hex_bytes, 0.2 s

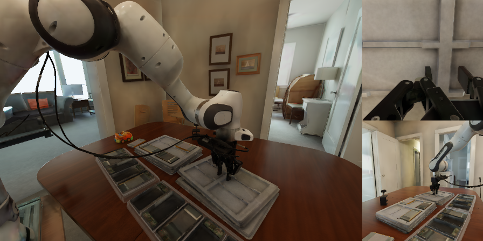R 172 394 515, 0 100 -2, -59 2 81, 42. Camera 438, 0 29 96, 100 2 0

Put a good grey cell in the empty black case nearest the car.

7FE7FB7FF8008008007C1
